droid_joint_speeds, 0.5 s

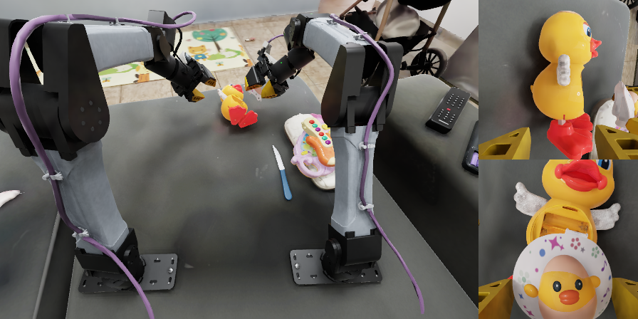R joints 5 137 128 -70 -42 -8, 489 -74 121, 8 68 -73, 33 -71 -62, 66. L joints -8 114 92 -36 31 -40, 476 79 135, 38 -57 -73, 24 -70 67, 41. Camera -63 6 529, 57 -4 -82, -3 -100 3

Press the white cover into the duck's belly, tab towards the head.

[0.00, 0.00, 0.00, 0.00, 0.00, 0.00, 0.35, -0.01, 0.09, 0.14, -0.08, -0.01, -0.07, 0.56]
